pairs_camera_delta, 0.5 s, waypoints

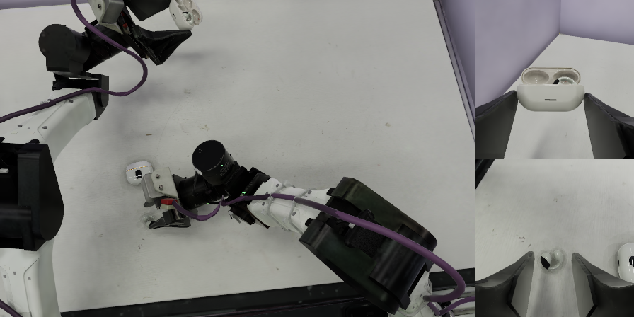R -167 109 720, -92 37 13, -33 -90 27, 37. L -112 -256 671, 88 -47 -7, 44 86 -24, 68. Camera 771, 0 -27 -96

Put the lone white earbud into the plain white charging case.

R: position x=-4 y=+2 z=+5 rotation rx=+0.2 ry=-2.7 rz=-9.3 grip=+1 | L: position x=+0 y=+0 z=-3 rotation rx=+1.1 ry=-0.2 rz=+0.1 grip=-41
